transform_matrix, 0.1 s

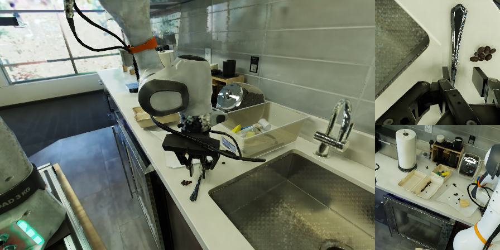R 400 -141 196, 0 0 -100, -48 88 0, 37. Camera 82 -448 593, 61 65 -46, 71 -70 -6
matrix: -0.877 -0.480 0.004 0.400 -0.480 0.877 0.001 -0.141 -0.004 -0.001 -1.000 0.196; gripper: 0.037

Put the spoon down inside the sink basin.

matrix: -0.877 -0.480 -0.004 0.406 -0.480 0.877 0.004 -0.145 0.001 0.005 -1.000 0.181; gripper: 0.036
